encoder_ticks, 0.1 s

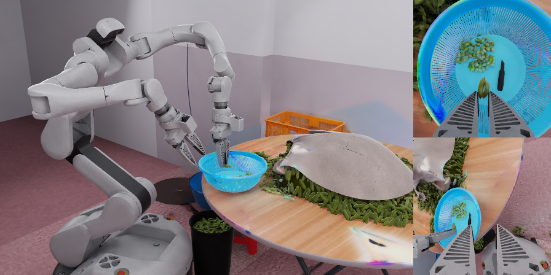R joints -31 -86 -17 -128 166 -29 -56, 465 -170 183, 37 40 -84, -21 -84 -50, 49. L joints -60 31 129 -97 -163 34 43, 489 70 67, 9 -11 -99, -20 -98 9, 21. Camera 1030 -1601 825, -33 88 -34, 94 35 0
1696,1065,1854,590,3932,1717,1410,49,1371,2397,3516,944,196,2433,2533,21

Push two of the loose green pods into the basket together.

1696,1065,1854,590,3932,1717,1410,50,1432,2389,3493,969,235,2414,2527,18
